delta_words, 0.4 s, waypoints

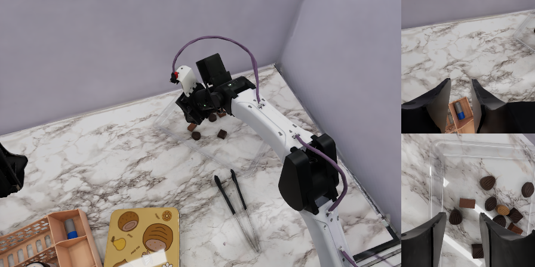R -27 655 484, -60 71 37, 49 -3 87, 44. L -350 429 208, -13 42 90, 99 -1 15, 30. Camera 765, 0 85 53, 100 0 0

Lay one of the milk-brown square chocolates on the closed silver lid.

R right 6 down 41 away 5 tipnear 4 cw 2 tipright 2 open 1 L right 1 tipaway 0 open 1
